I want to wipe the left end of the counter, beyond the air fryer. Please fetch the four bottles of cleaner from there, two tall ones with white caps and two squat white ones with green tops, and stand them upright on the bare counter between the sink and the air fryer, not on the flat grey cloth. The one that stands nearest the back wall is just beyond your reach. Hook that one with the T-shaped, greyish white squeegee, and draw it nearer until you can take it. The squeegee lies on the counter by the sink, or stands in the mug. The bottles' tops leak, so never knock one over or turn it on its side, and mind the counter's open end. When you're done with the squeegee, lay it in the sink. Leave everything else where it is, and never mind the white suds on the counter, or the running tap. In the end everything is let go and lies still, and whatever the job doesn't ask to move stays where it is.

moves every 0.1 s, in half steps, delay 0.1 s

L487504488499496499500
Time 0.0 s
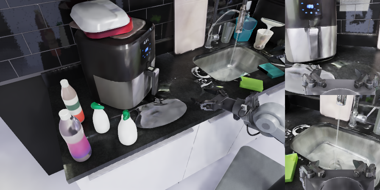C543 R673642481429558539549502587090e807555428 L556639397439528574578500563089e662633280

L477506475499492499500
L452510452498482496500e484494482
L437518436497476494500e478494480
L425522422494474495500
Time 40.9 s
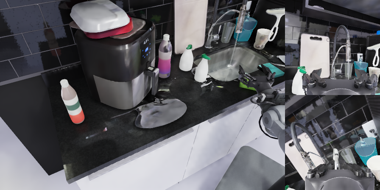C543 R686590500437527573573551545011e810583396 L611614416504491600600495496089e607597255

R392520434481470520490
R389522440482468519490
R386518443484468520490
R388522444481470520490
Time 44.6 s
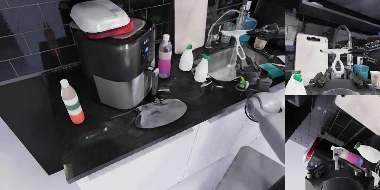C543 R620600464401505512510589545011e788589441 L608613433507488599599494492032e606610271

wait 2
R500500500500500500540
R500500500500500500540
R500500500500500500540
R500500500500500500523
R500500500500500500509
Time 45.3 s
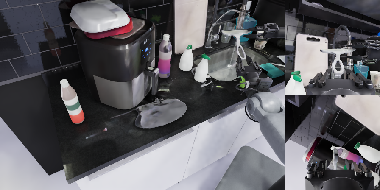C543 R620600464401505512510589545053e788589441 L608613433508488599599494492032e606610271

hold
hold
hold
hold
R518498498500500500516
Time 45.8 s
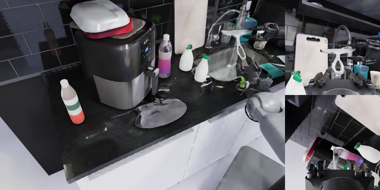C543 R620600464401505512510589545058e788589441 L608613433508488599599494492032e606610271

R535498495500500500516
R542502493500500497525e537472475 L485502489497490500490
R545506493500500497517e536480468 L471504478494480500490
R527502498500500500511 L455502463492468500490
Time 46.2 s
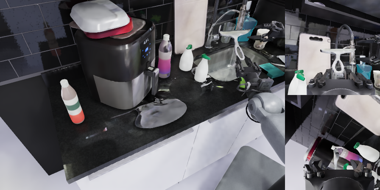C543 R625600463401505512510589545078e792584439 L607614432504489599600494495032e606609270

R510508498 L442500451490458499490
L440500447490456499490
L440500447490456499490
L437500444490456499490
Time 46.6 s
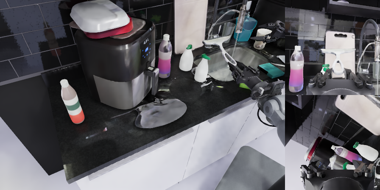C543 R629600463401505512509589545088e795583436 L593616421471498596596495529032e611607262

L436500443490456499490e538520489
L430504440490456496490e541526494
L423506436491456495490
L413510429490458496490
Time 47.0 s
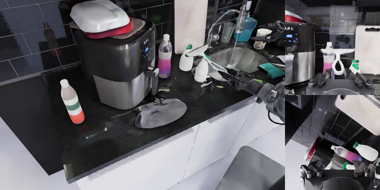C543 R629600463401505512510589545088e795583436 L578617408441506581581498559032e617610260

L407514427490458493490
L403518423491462492490
L404522424493468490490
L398526421491470489490e515504492
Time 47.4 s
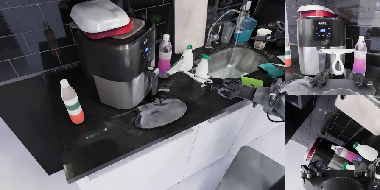C543 R629600463401505512510589545088e795583436 L559621392422516560561499580032e620613260

L398526421491474489490e515504492
L397528420494474489490
L395528422494476489490
L394530423493476490490
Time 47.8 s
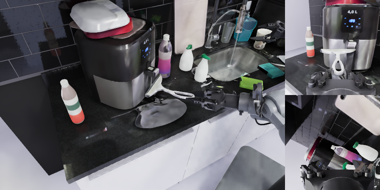C543 R629600463401505512510589545088e795583436 L540627377414526544545498589032e621612259

L387524422493476493490
L381524425496478493490
L377524426496478493490e487508520
L386538435495482490482e487510526
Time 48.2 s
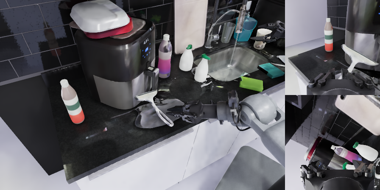C543 R629600463401505512510589545088e795583436 L518633362411534530531500595009e619611260

L389540440498484490500
L500500500500500500500
L500500500500500500500
L490510502
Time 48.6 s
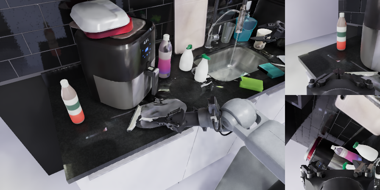C543 R629600463401505512510589545088e795583436 L506638356411538524526500597000e616612263

L477504484
hold
hold
hold
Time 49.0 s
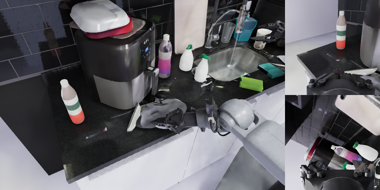C543 R629600463401505512510589545088e795583436 L505638355411538523525500597000e616612263

L516504501504500498514
L533510506507502498510
L561516511515506498526
L580520514521506498519
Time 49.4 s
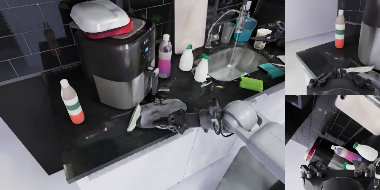C543 R629600463401505512510589545088e795583436 L509640356411538526526495596012e619613261

L592528515520506496534
L594526517520508496524
L587536515517506497530
L577544514513504498519e561516491
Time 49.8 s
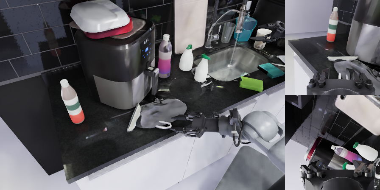C543 R629600463401505512510589545088e795583436 L527645360413535536530481593049e630614255

L557546512506504497516e547518500
L537540507501502499508
L514518502
L506510500
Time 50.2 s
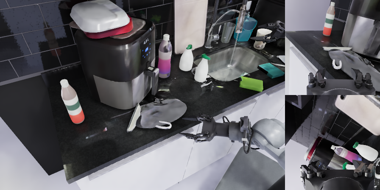C543 R629600463401505512510589545088e795583436 L537653362414533539532476592068e639617255

L499500499
hold
L483506503500498500494
L466510510500498500494
L455516516500500500491
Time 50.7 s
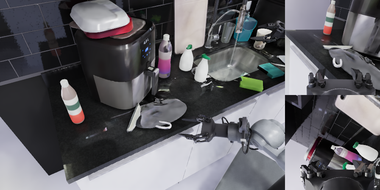C543 R629600463401505512510589545088e795583436 L536654362414534538532477592068e639617256

L450520519497500500493
L454520517497498500494
L458516516
L466516512
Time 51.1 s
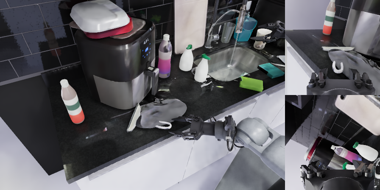C543 R629600463401505512510589545088e795583436 L527657366414534538532477592058e633620262

L471514511
L485510508500500500460
L496504502500500500460
L500500500500500500460
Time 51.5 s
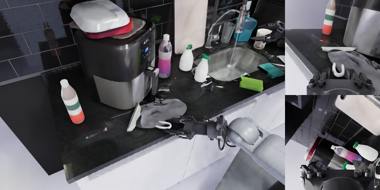C543 R629600463401505512510589545088e795583436 L521659368414534538531477592039e631622266

L500500500500500500468
L500500500500500500468
L500500500500500500468
L500486494
L501474487
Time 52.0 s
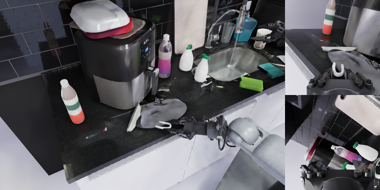C543 R629600463401505512510589545088e795583436 L521659368414534538531477592032e631622266

L501458482
L502452477
L501454482
L501462484e508494486
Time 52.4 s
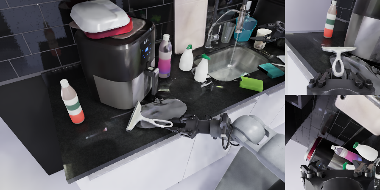C543 R629600463401505512510589545088e795583436 L521652365414534538531477592032e631619262

L503480491e508500494
L501492496
hold
hold
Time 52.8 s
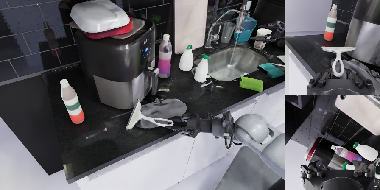C543 R629600463401505512510589545088e795583436 L522648363414534538531477592032e631618260

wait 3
L487498488497498497490
L474498475494496497490
L446492455489492498490
L429496442483490495490
L409492439481490496490
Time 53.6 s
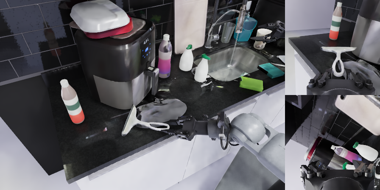C543 R629600463401505512510589545088e795583436 L515648357414539533528483594032e628617260

L402498444483490495490
L395502454483488495490e445496539
L391504464483488495490e438494549
L396508474486490495490
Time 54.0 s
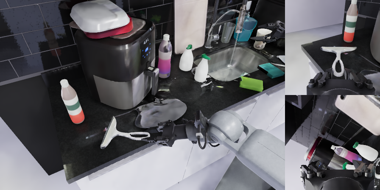C543 R629600463401505512510589545088e795583436 L495648347414546521521494598032e617614265

L400510478487490496490
L424510484490492496490
L446508491494496497490
L473506494e476484508
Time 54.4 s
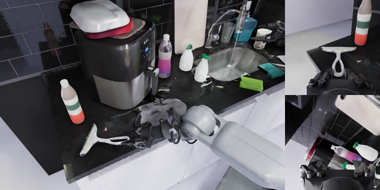C543 R629600463401505512510589545088e795583436 L478649344414549513516502599032e606612274

L491504495e487488496
L497500497
hold
hold
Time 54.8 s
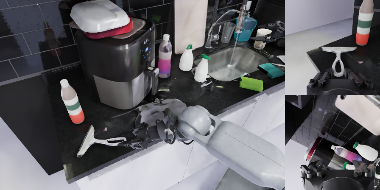C543 R629600463401505512510589545088e795583436 L476650343414550512516502599032e604610275

hold
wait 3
L482502502
L462504506
L435506511
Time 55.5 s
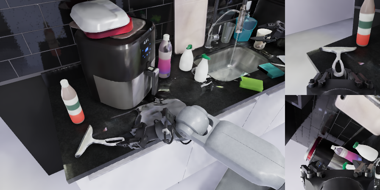C543 R629600463401505512510589545088e795583436 L473650343414550512515503599032e602610277

L418512514
L408514513499496499490
L407516509
L410514512e445454588
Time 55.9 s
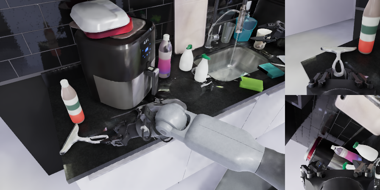C543 R629600463401505512510589545088e795583436 L457651347414549512515503599032e593606291

L410516509
L433514522
L457516534
L484514543
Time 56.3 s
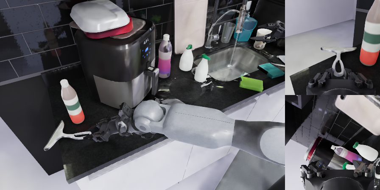C543 R629600463401505512510589545088e795583436 L441653353414549512515503599032e584596310

L503510544
L509508544
L510506551
L515502533500510500490
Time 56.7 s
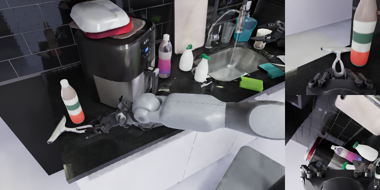C543 R629600463401505512510589545088e795583436 L441654363414550511514503599032e582592321

L520504511500520500490
L524506486499526501490
L528502491500532500490
L528500488500534500490
